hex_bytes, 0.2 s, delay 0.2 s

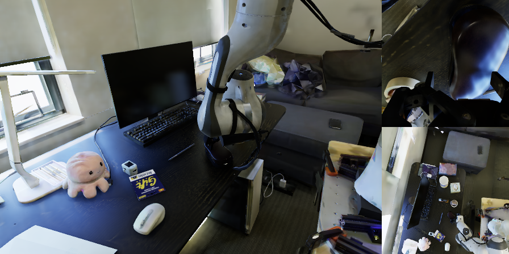R 94 467 744, -10 92 39, -96 1 -27, 87. Camera 521, -3 45 89, 100 6 0

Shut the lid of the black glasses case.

8177E782F80080080002F
